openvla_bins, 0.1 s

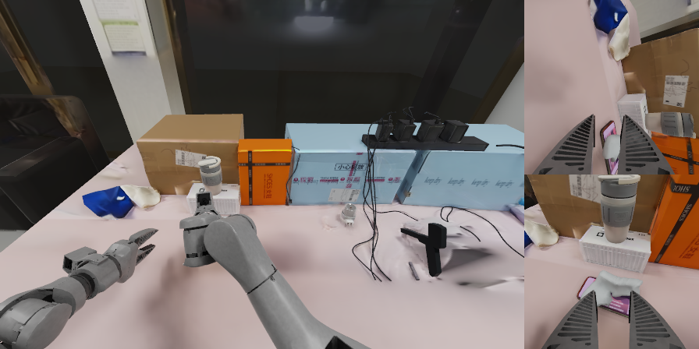R -166 167 715, -16 15 97, 97 -13 18, 57. L -354 207 677, 9 -10 99, 24 -97 -11, 46. Base. Camera 664, 1 -82 -58

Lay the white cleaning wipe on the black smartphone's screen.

128 124 121 129 128 128 123 128 128 128 128 128 128 100 128 128 128
